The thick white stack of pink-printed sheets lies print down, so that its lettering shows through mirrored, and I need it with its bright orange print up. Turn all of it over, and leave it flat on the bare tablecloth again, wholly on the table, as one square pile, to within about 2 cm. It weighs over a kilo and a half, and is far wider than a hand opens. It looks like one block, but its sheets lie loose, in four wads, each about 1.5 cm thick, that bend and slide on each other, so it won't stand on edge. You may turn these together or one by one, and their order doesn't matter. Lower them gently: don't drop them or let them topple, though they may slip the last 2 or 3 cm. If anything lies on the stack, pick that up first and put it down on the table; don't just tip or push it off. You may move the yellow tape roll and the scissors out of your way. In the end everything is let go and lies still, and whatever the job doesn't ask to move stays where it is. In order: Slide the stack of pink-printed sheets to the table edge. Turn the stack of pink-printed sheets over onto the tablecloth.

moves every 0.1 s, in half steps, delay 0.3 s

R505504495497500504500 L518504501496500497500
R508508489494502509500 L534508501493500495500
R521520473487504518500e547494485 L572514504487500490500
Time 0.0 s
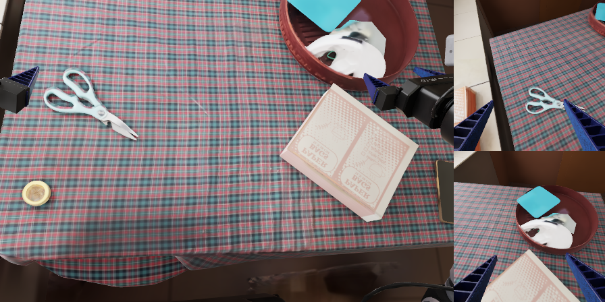C570 R600622329483558580598499522104e617618224 L445624320527558577594502465104e444595206

R526528462481504527500e565490476 L598518506482498485500
R540532456479506529500 L616520507481500483500
R540534454476508533500 L616520509481500483500
R542536454476508535500e553486462 L616520509481500483500
R542536454476508535500e562480457 L616520507481500483500
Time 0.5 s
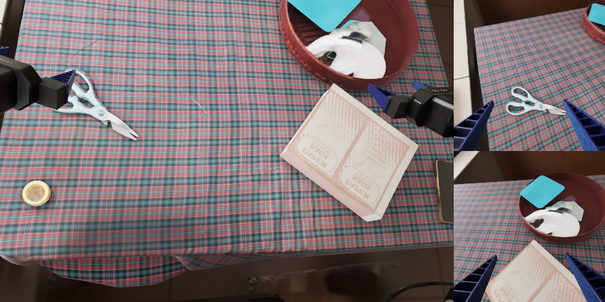C570 R603626323474562574597516520104e624617221 L460628320530564571594489469104e446596209

R544538452476506533500 L616520507481500483500
R540536454476506533500 L614520506481500483500
R540536452476508533500 L614518506481500483500
R538536451476508533500e531482469 L614520506481500483500
R540536452476506535500e537480472 L612522506481500483500
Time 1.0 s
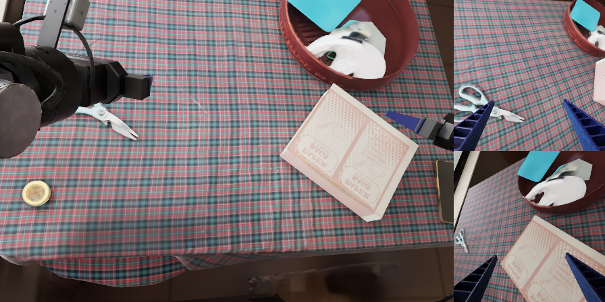C570 R611634311457565562587549509104e634614213 L488633322540570559592469475104e451601221

R540536452476506535500 L612522506480498485500
R538536453476508535500 L612522506478498484500
R538534453476508535500 L612522506479500482500
R535532457479506531500e532480491 L610522508479498482500
R530528462481504527500e536478492 L611524506479498482500
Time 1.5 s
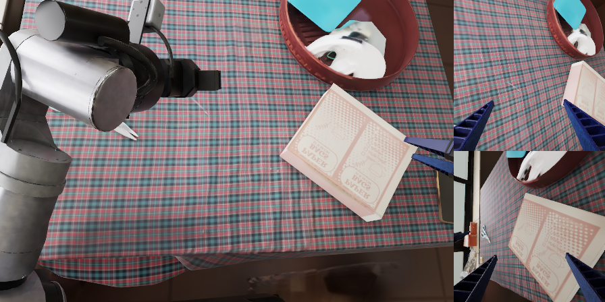C570 R620642299440560552567574493104e641611208 L517639323550573547586451485104e463606234

R522526467482504521500 L611522504481498483500
R517520472485504518500 L611522506479498482500
R511512484492502511500 L612522506479498482500
R508506491497500508500e521484495 L610522508479496482500
Re521484493 L607524505480498485500e549482538
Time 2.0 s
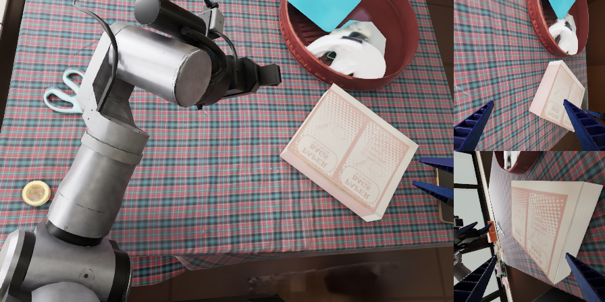C570 R627649289428552545547585477104e646607207 L545645325561571534577436497104e479608244

R503506494 L602522506480498485500e544474542
R498504498 L582520505484498489500
L569518501485498490500
Re511490492 L544512501491498492500
Re513488492 L528506502494500497500e501480520
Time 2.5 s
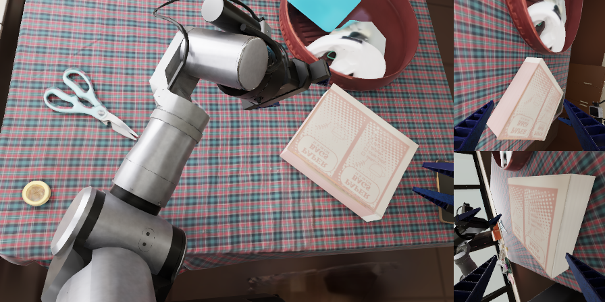C570 R628650288426550544543587475104e650605206 L572650326571566524566426511104e493605253

R501502496 L512500504e489484518
L500504502
hold
hold
hold
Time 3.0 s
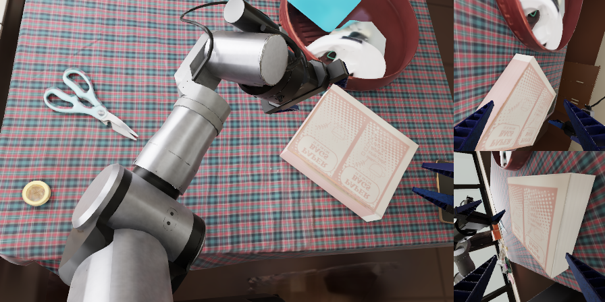C570 R628650287425550544543587475104e651604206 L581651327574564520562424516104e498602258

hold
hold
hold
R498524498 L503524496
R496548499 L508548489
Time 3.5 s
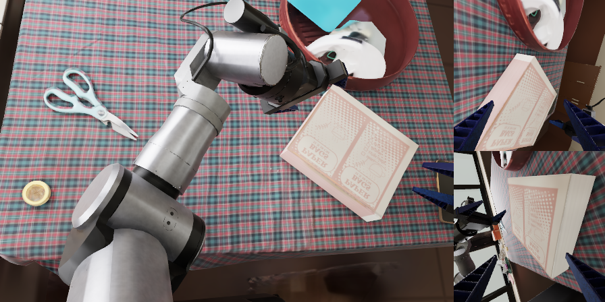C570 R628650288425550544543587475104e651604206 L581652327574565520563424516104e498602258

R491556503 L511558482
R491548505 L509554481
R491536505 L508540485e496498501
R491526505 L508530487e491496505
R486516510 L508520489
R482510513 L517508484
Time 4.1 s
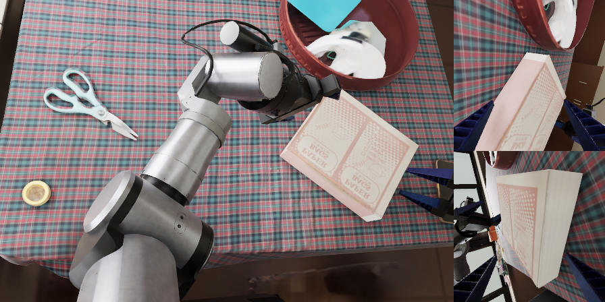C570 R627660288425550544543587475104e649606208 L583662325574564520562423516104e500603256

R479504515 L523502481
R477500517 L523500481
R481498515 L519498485e489494506
R484498512 L516498488e484492510
R486498510 L514500488
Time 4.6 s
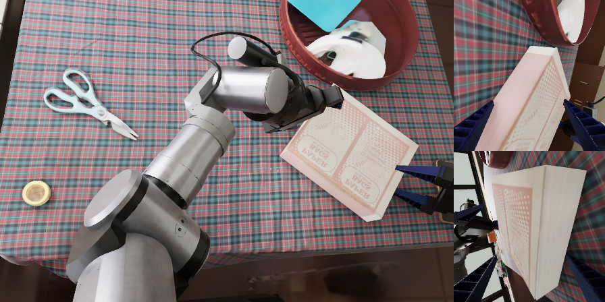C570 R624664290426550544543587474104e647607210 L586665321573565520563424517104e500603256

R484496512 L514496486
R485496495 L518496477498506498500
R483494481503502505500 L520496467499508496500
R482494461505502507500 L525496455497512495500e489496504
R481494452505502509500 L526496450496516497500e491492509
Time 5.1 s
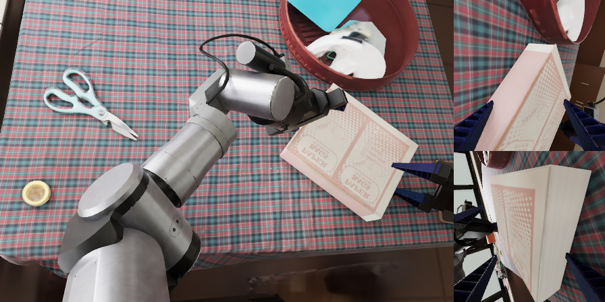C570 R623664291426552544544586474104e646608209 L587665321573565521563424516104e498602257

R478494448503502509500 L530496442498520500500
R477492444505502509500 L530494438496520497500
R476492437507502509500 L533494432496520497500
R474492435506502511500 L534494430497522495500
R474490433504504511500 L534494427495524495500
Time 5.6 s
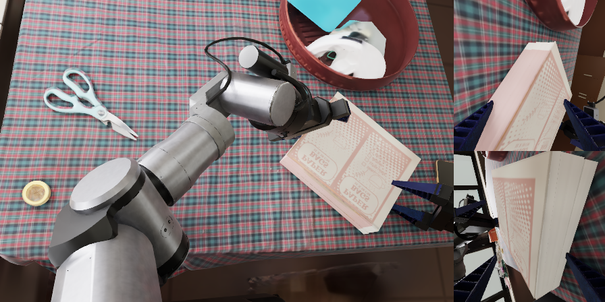C570 R620664278426547548540588475104e642608197 L589665314574566514565425509104e495601258

R476490433506504511500 L534494425494522497500e502498502
R482490463505502507500 L532494442494516497500e499494506
R483490467505502509500 L530494442496516497500
R481490452507502509500 L531494434496520497500
R479490442506504511500e487476455 L532492424495522495500
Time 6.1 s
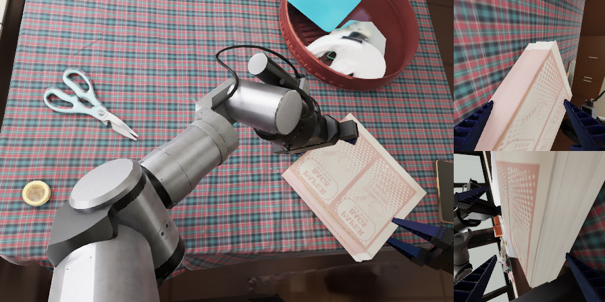C570 R617664263425542551535591476104e635606185 L592666304575566505566425501104e495602258

R483490455507504509500e494476463 L531492432495518495500
R482490471505502507500 L527492446494514497500
R485492479503502507500 L526492450494514497500e507496505
R484490483505502507500 L524492451496514497500
R486490488507502505500e504486486 L521492455496512497500
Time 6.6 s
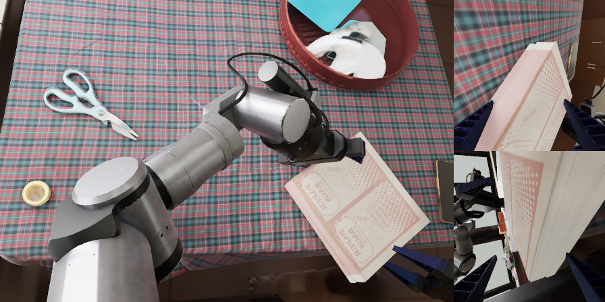C570 R614664249425537554530593478104e633601176 L595666294575566496565425493104e495601258

R489490492505502505500e508484487 L521492459494510497500
R490490498 L520492465494508497500
R490490500503500505500 L520492465495508495500
R490490500505500505500 L520492465497508495500
R490490498505500505500 L520492463494508497500e503492507
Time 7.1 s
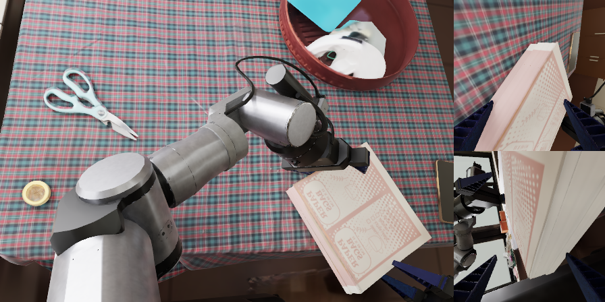C570 R613664244425535555528594479104e632599173 L596666291575566492565425490104e495600259

R490490498505502505500e505492493 L520492463494508497500e503490509
R490488500505502505500e507490493 L518492462494508497500
R489490502 L518492466494506497500
R492490509 L517492468496506497500
R494490511 L517492470496506497500
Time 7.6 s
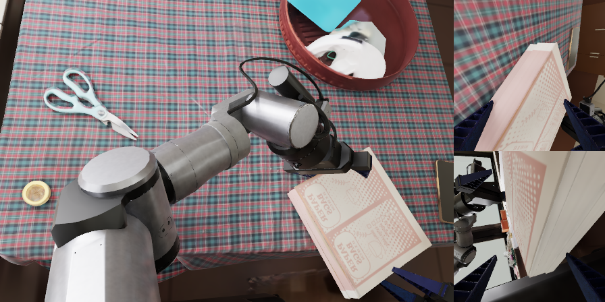C570 R612664241424534556527594479104e632597172 L597666289575566490565425488104e495599260

R494490511 L517492472496506497500
R494490513 L517492472494506497500
R494490513 L517492472494506497500
R494490511 L517492472494504497500
R494490511 L517492472494504497500
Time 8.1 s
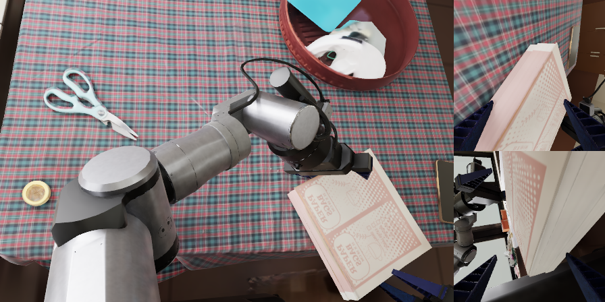C570 R612664241424534556526594479104e633597171 L597666288574566489565425487104e495599260

R494490513 L517492472496504497500
R494490513 L517492472496506497500
R494490511 L517492472495506495500
R494490511 L517492472495504495500
R494490513 L517492472494504497500
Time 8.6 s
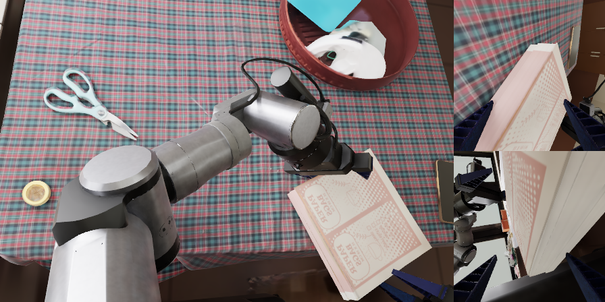C570 R612664241424534556526594479104e633597171 L597666288574566489565425487104e496599260

R494490513 L517492472494504497500
R494490513 L517492472494504497500
R494490513 L517492472494504497500
R496490510 L511488482496504497500
R499490508505502505500 L506486489496504497500
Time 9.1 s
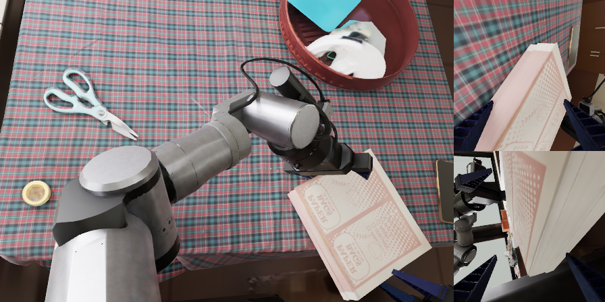C570 R612664241424534556526594479104e633597171 L597666288574566489565425488104e496599260

R508490501505502507500 L491478507496504497500
R515492496505504507500 L477472529
R525498494503506507500 L437468536498492498500
R532506489501506508500e525502518 L400470532500482500500
R535514498501506508500e531508531 L388468518500480498500
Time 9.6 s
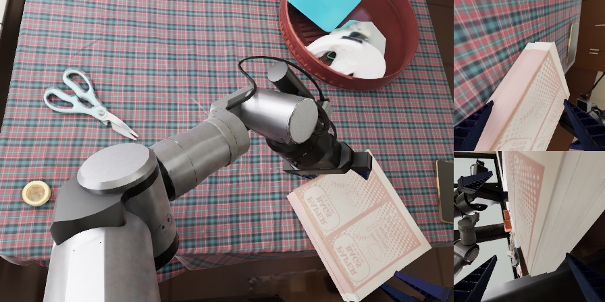C570 R613663240424529558523596481104e634597173 L595662289575565486563424488104e491598260

R532524503500506510500 L395464511500482498500
R527522508501508508500 L393466513500480498500
R525520508501508508500 L392464515500480498500
R519516505501504506500 L388466514500480498500
R517514509501504504500 L390466517500482498500
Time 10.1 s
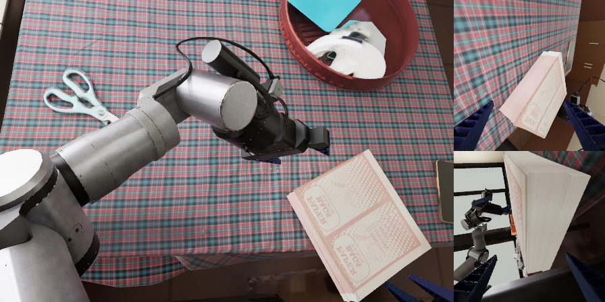C570 R621666239426523563515597481104e639600179 L567655296576565499565424499104e469594255

R511508506 L395470513500482500500
R506504503 L398470514502482500500
L415474511502486500500
L431480511500488500500e470488463
Re511496506 L457486505500492498500e484498473
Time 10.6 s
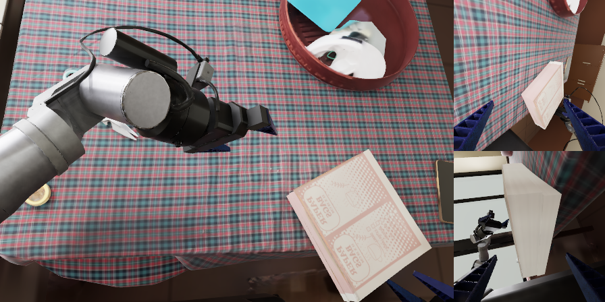C570 R624669240427521565511598481104e642603187 L541648300575565511564424510104e450587245

Re511496506 L473492502
R499504496 L490496500
L496498499
hold
hold
